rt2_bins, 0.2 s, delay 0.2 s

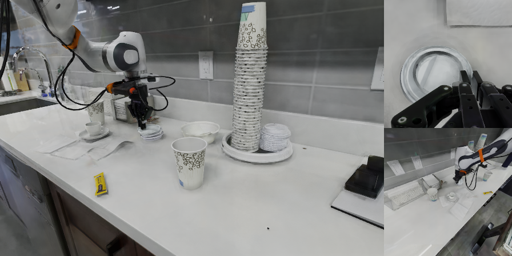R 687 111 47, -1 0 -100, 2 100 0, 10. Camera 134 -579 341, 74 58 -34, 60 -80 -5

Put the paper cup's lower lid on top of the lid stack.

0 128 128 128 128 128 128 255
